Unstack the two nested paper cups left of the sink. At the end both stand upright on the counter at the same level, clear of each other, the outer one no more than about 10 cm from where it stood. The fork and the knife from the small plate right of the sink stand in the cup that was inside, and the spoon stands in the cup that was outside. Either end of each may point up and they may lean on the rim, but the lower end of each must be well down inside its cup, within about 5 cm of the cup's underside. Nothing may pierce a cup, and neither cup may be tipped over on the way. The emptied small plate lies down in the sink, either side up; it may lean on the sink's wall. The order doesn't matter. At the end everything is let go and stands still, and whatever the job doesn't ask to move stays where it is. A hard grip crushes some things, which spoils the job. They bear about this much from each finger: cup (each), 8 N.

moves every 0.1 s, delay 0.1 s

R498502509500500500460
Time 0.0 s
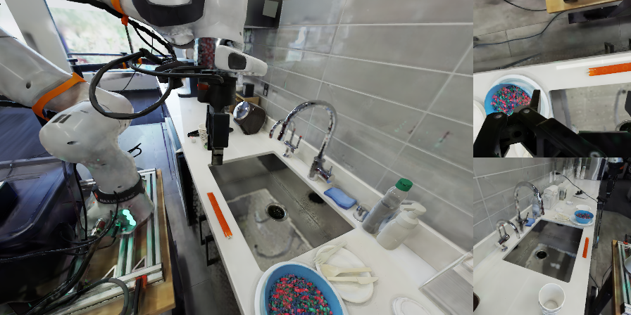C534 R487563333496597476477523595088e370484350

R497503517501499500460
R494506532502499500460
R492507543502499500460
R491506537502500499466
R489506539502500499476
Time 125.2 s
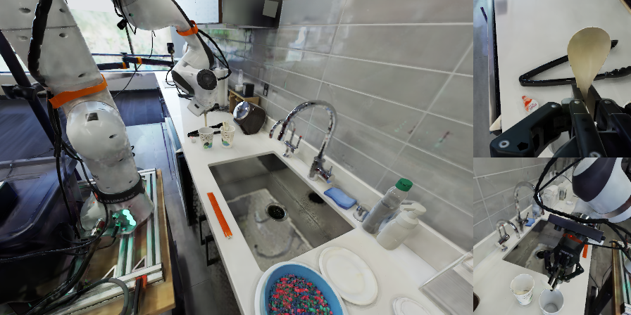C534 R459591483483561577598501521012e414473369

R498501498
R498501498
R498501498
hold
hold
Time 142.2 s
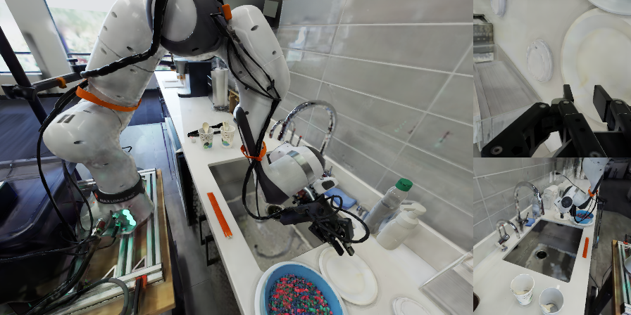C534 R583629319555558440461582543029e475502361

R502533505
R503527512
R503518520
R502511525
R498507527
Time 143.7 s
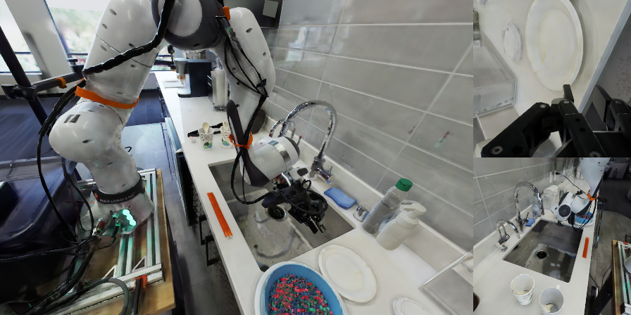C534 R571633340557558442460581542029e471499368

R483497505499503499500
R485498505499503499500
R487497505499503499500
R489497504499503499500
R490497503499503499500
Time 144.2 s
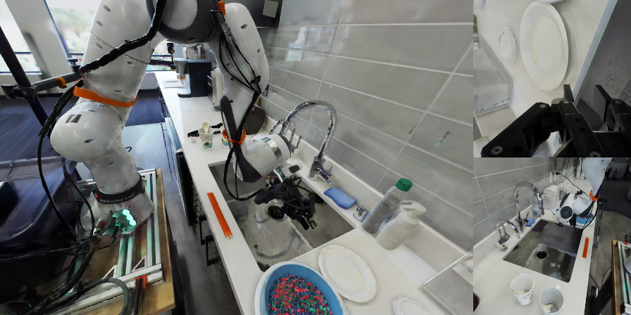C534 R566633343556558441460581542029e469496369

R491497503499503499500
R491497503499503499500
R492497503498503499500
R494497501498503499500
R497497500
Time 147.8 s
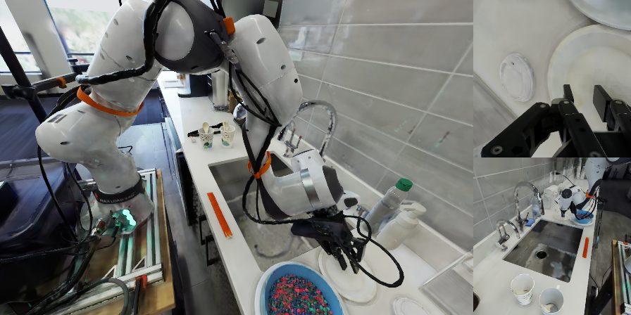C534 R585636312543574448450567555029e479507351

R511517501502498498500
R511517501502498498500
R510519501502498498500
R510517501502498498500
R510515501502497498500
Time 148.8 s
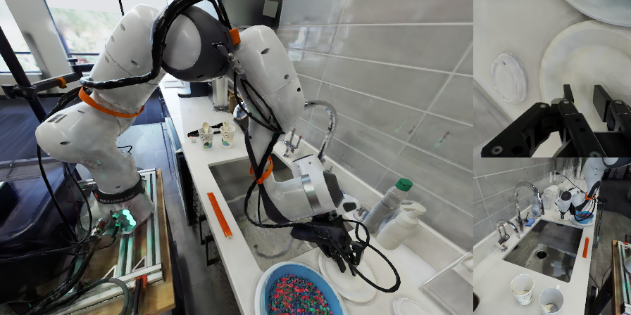C534 R587640312544574449450567555029e481510350

R506507499
R503507500
R500507501
R499507501
R498507501
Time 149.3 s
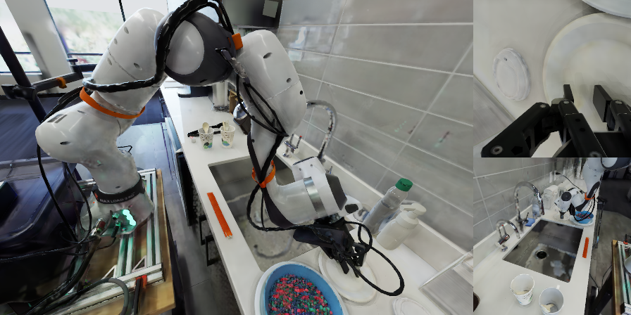C534 R589640312545574450451568555029e482512350

R498507501
R494507508
R491507515
R487507521
R484507528
R479507533
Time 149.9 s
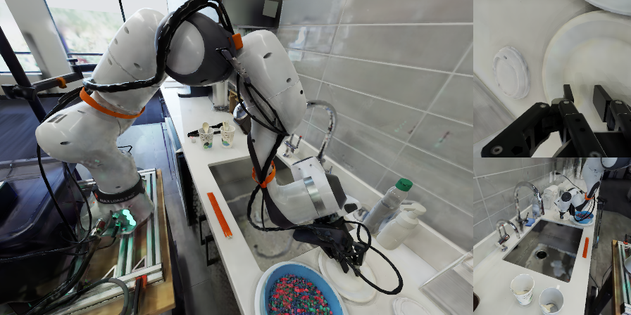C534 R589640313547573450451568554029e482511351

R474507535
R471504534500501503500
R469500532501501503500
R468488529500501503500
R468476525500502503500
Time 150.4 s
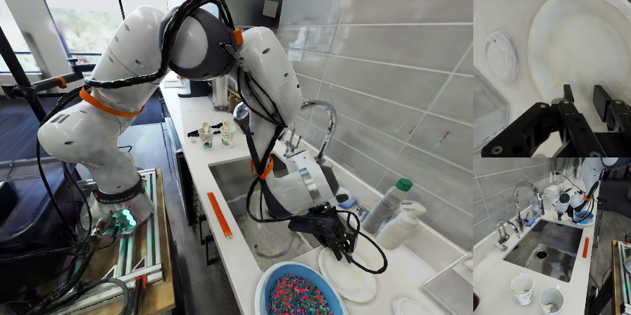C534 R587640323548573452451568554029e480509355

R461474528496502500500
R456474530493503496500
R457477527491503495500
R456480528491503494500
R458482524491502494500
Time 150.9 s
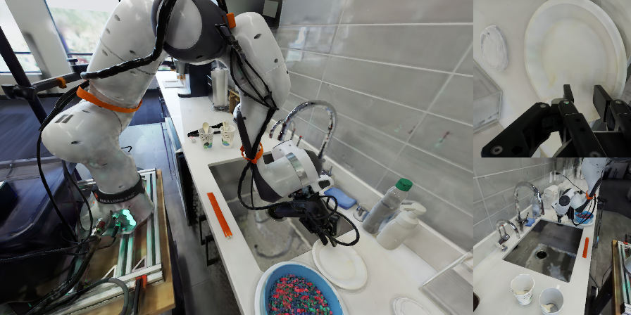C534 R578637334550570448453572552029e476503361

R460483520491502495500
R468483512493502496500
R472483510494502496500
R475482508494501496500
R476483507494501496500
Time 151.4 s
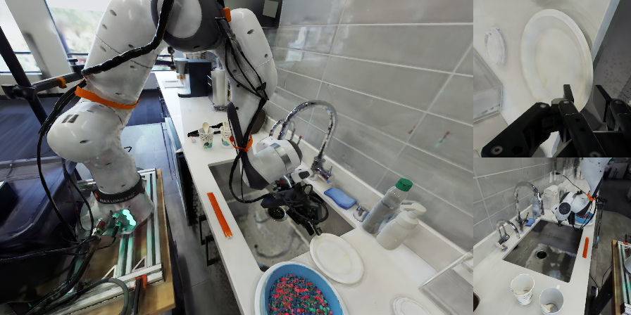C534 R570636340553564444457577547029e472499367

R477483507495501497500
R479484507495501497500
R480483506495501497500
R481483505495501497500
R480484505495501497500
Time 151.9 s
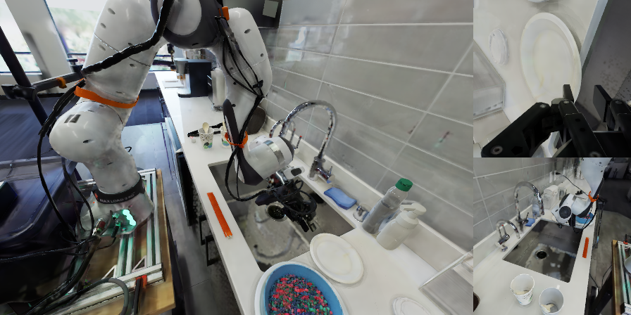C534 R567636343554561442460580545029e471498369

R482484505496501498500
R484484503496500498500
R486484501497500498500
R487484499497501498500
R487484498497501499500
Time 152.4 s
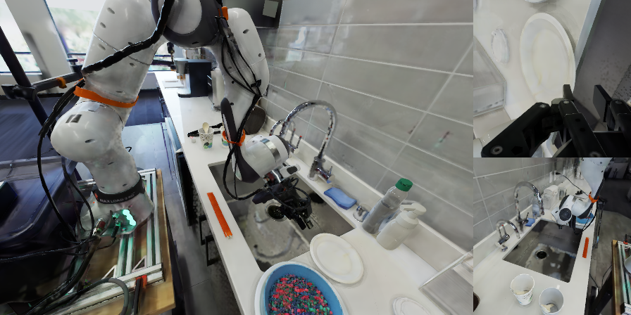C534 R565636344555559441460581544029e470497370

R488485498497501499500
R488485499497501499500
R488487500
R490490500
R493495500
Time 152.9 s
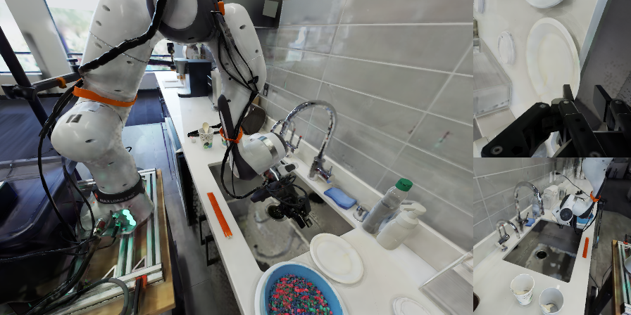C534 R563632344556557440462582542029e468496370

R497499499
hold
R502503499
R502503499
R502503499
R502503499
R502503499
R502503500
R502503500
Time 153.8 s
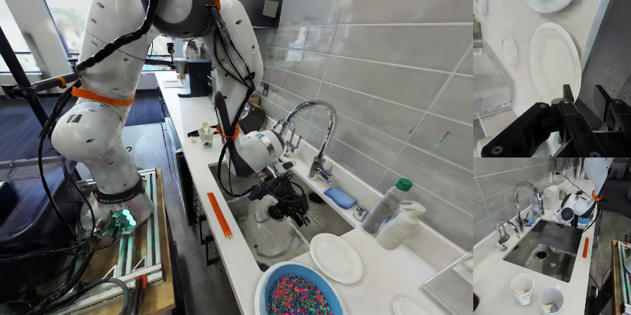C534 R561631344555557439462582543029e466494370

R503503500
R503503500
R503502500
R503502500
R502501500
hold
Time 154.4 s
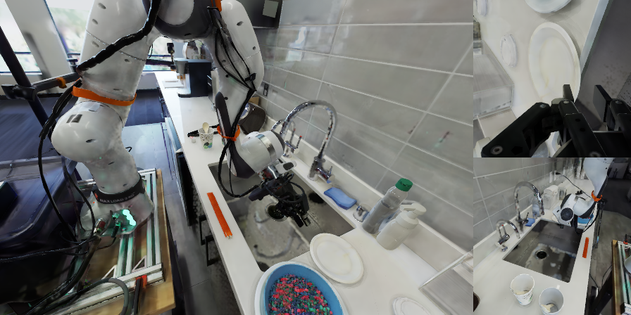C534 R562632344555557439462582542029e467495370

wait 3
R505505496
R510510491
R515516487
R518519485
R517519488
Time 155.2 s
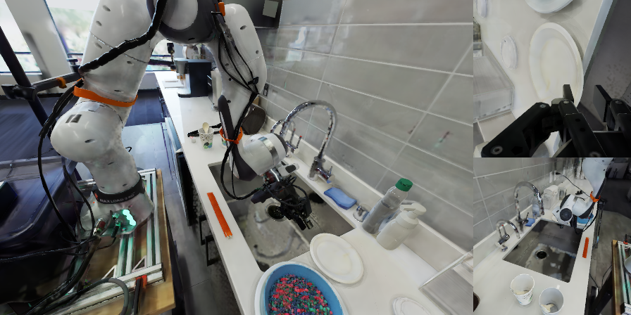C534 R565634341554556438463583542029e469497369

R516517490
R515514493501497500500
R513511494501497500500
R512509495502497500500
R509507497502497500500
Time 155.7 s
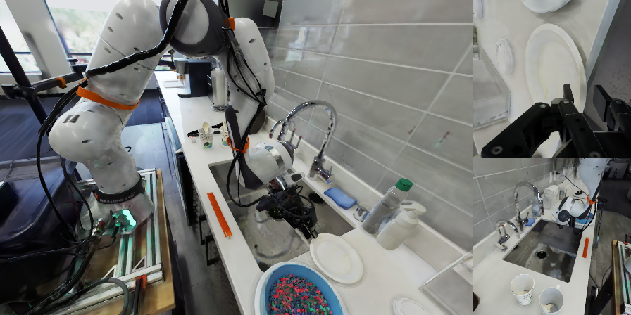C534 R569639337553557437462582542029e474502369

R509507497502497499500
R508507496501497499500
R508507496501497499500
R507506497502497499500
R506505499502497499500
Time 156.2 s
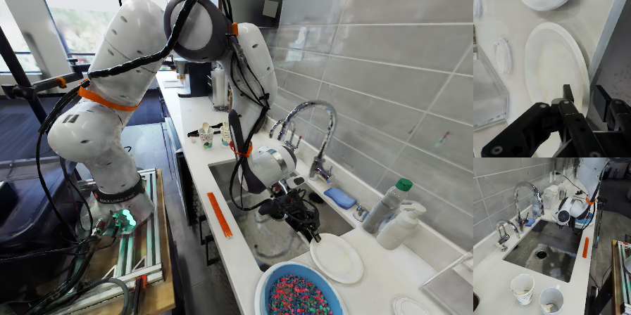C534 R570641335554556437462583541029e476504368

R505503500502498499500
R503502501502498499500
R503502502502498499500
R502502502502498499500
R502501501
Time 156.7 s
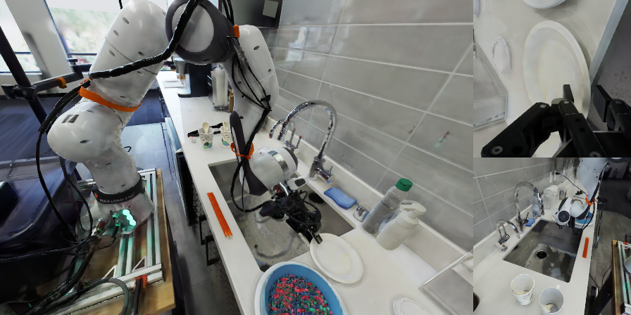C534 R571641335554557438461582542029e476505368

hold
hold
hold
hold
R500500501500500500470
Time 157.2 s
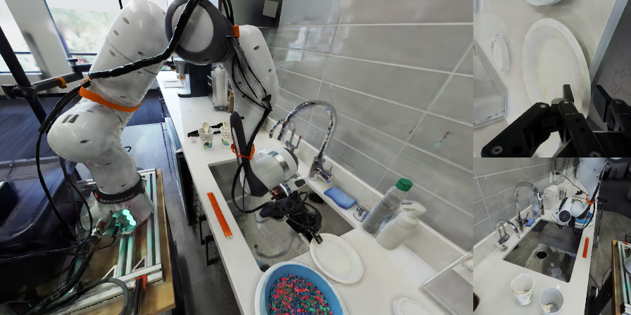C534 R572642335555557439462582542029e476505368

R500500500500500500470
R500500500500500500473
R500500500500500500484
R500500500500500500493
R500500500500500500493
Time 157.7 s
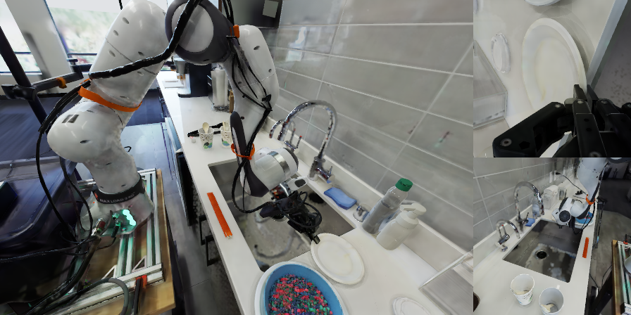C534 R572642335555557439462582542007e476504368

R500500500500500500493
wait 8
R498492504
R496483507
R488477518
R480471528501501501493
R477474526
R469479529500502502493
R463485529499503503493
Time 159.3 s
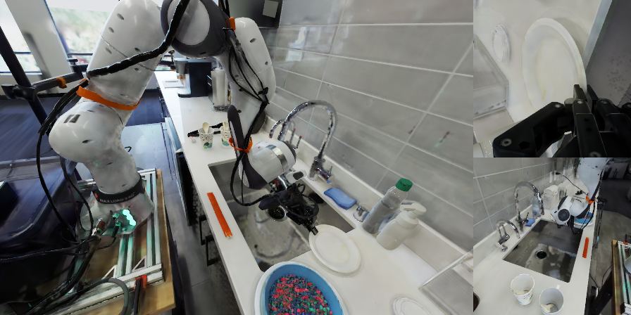C534 R570638343556559442462581545007e473501370

R458489531499503503493
R465489522498503503493
R464489523497503502493
R463489524498503502493
R459490529498504502493
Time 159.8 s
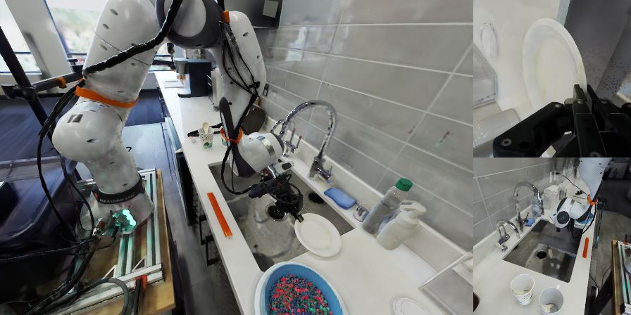C534 R561639355554561442461579547007e469498373

R465489522498503502493
R467497520498504502493
R468506518499504502493
R466514520499505502493
R472525515499505501493
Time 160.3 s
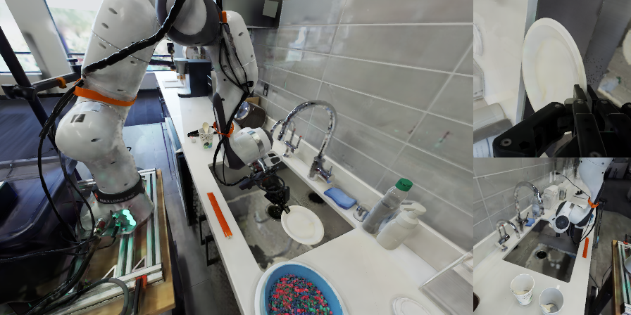C534 R551642365552564443459577549007e468498377

R479535509499505501493
R485543503498505501493
R492534499498504501493
R498536500498503501493
R501538501498503500493
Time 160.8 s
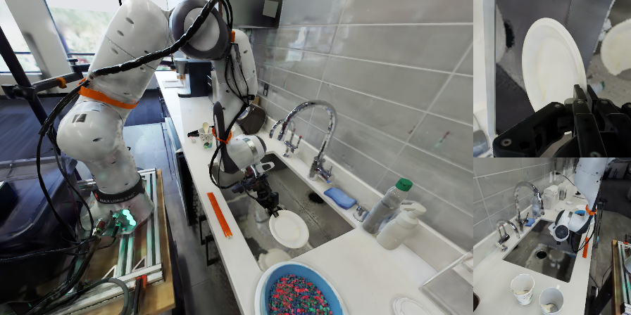C534 R545655368548566442459575551007e473505380

R501537502499502500493
R501542503499502500493
R501542503
R502534503499501500493
R503530503
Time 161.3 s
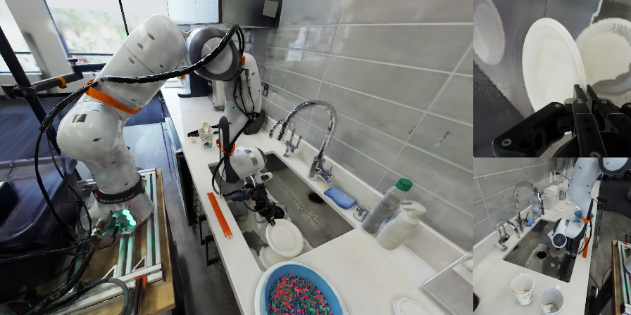C534 R544670368546567441459574553006e479516383

R503525503500501500493
R503520503
R502517502
R502515502
R501512502
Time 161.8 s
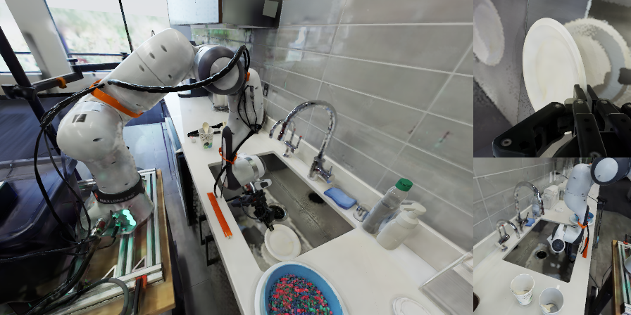C534 R545678368545567441459574553006e482523385

R501510502
R501509502
R501509501
R500509501
R500508501
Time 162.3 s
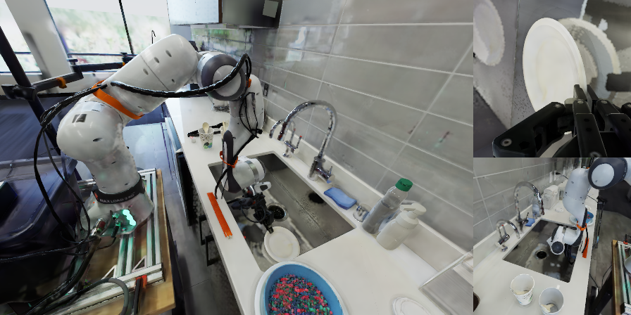C534 R545682369545567441459574553006e483527385

R500505501
R500502501
hold
hold
hold
R500501501499500500514
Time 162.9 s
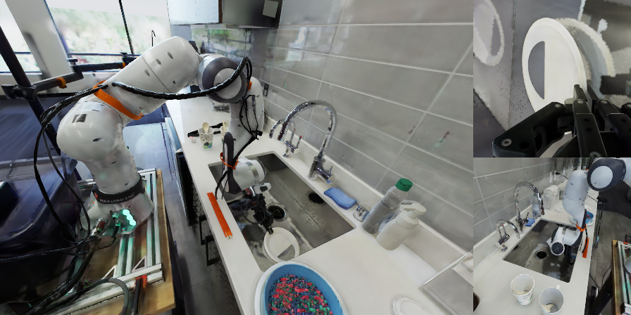C534 R545683369545567441459574553006e484528385

R500501501499500500513
R500500500500500500513
R500498498
R501497497
R501496498
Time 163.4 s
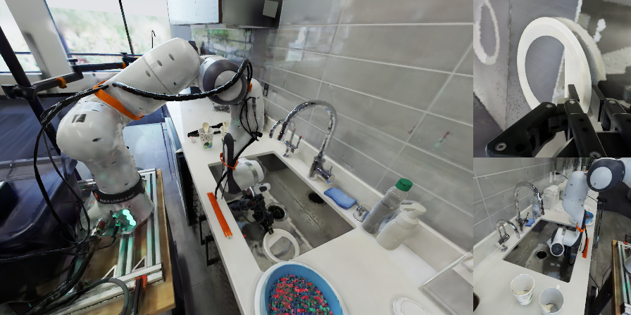C534 R545684369545567441459574553020e484529385

R501496499
R500497500
R500497500
R500497500
R500497500
R500497500
R500497500
R496492505
R492487510
R485475515
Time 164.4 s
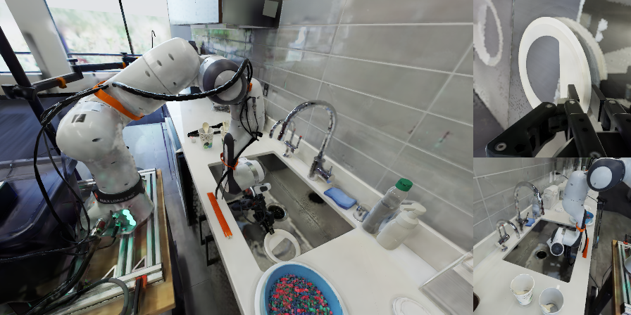C534 R545683370546567441460574553020e483527385

R479466517
R475450510503503504500
R474438501507504507500
R474429492510505510500
R474425485513505512500
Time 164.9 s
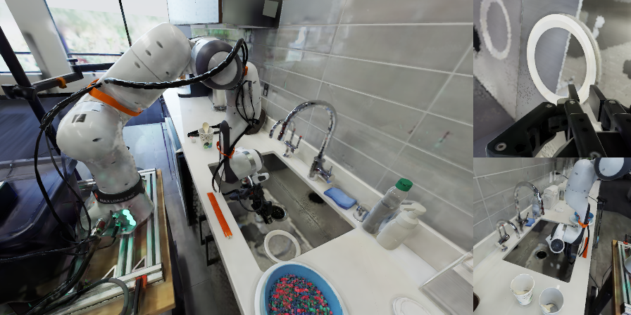C534 R542669375544570444459571557020e477514382

R474428482514505512500
R473433483514504511500
R474442488513504510500
R475449492512503509500
R478458496510502508500
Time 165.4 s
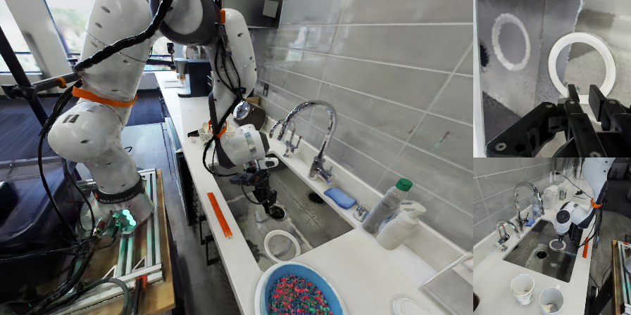C534 R537645368532582453456557569020e465493369

R481464498509502507500
R484473500508501506500
R487479501507501505500
R490487503505500504500
R492493504504500503500
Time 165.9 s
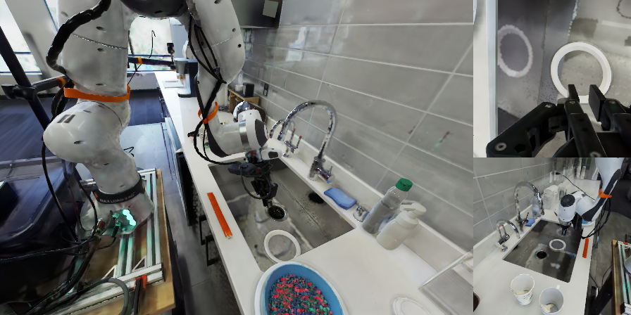C534 R533635366527586457454551573020e456485364

R494498505504500502500
R495500505504500502500
R496500505504500502500
R497500505504501501500
R498499504503500501500
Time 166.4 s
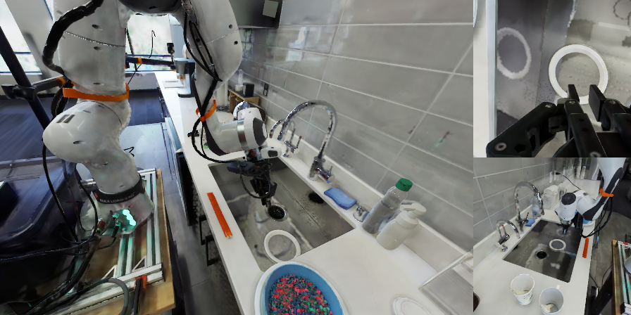C534 R532635367526587459453549574020e454484363

R498498502
R499499501
hold
hold
hold
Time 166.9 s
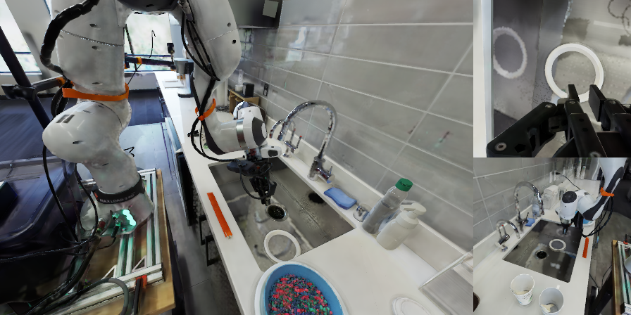C534 R532634367525588460453547574020e453484363

hold
hold
hold
hold
hold
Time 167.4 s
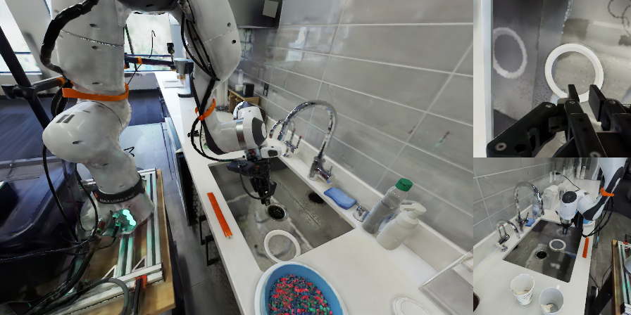C534 R532634367525588460453547574020e453484363

hold
hold
hold
hold
hold
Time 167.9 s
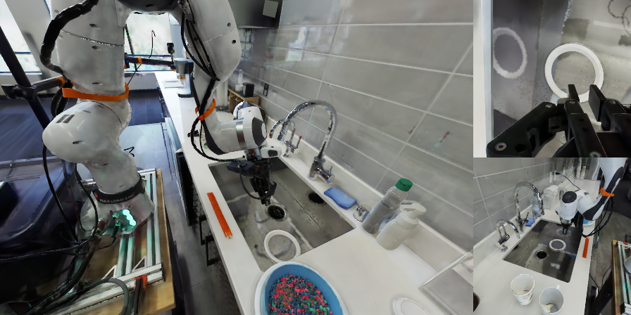C534 R532634367525588460453547574020e453484363

done
